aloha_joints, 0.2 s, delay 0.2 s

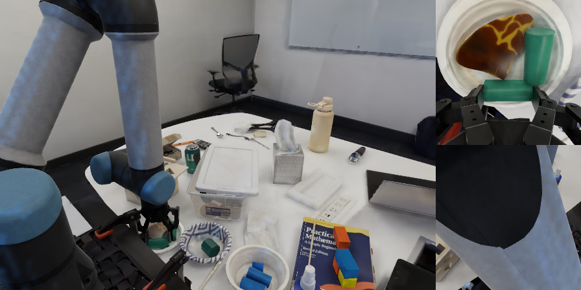R joints -176 -52 145 -172 -102 -40, 285 104 34, -17 -23 -96, 71 -70 4, 57. Camera -28 -458 641, 64 63 -44, 69 -72 -3
[-3.063, -0.914, 2.535, -3.004, -1.785, -0.692, 0.68]

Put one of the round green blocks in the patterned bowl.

[-3.067, -0.976, 2.555, -2.965, -1.784, -0.695, 0.53]
